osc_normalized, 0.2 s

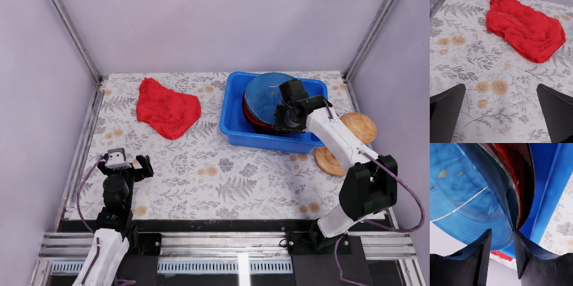R 377 -187 185, 47 -8 -88, -87 14 -48, 28. L 259 308 128, 99 7 -14, 9 -98 15, 92. Camera -186 16 976, 51 1 -86, 0 -100 -2

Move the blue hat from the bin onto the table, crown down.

[0.001, 0.002, -0.006, 0.007, -0.008, 0.009, 0.39, 0.000, 0.000, 0.000, 0.000, 0.000, 0.000, -1.00]
